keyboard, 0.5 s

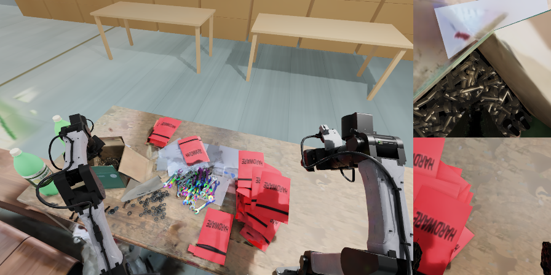R 375 544 415, -4 87 49, 100 1 6, 94. L -514 729 605, -17 92 35, 60 -19 78, 7. Camera 867, 0 71 70, 100 0 0

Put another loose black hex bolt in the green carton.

L> d27 f48 w1 k3 q10 l3 x7
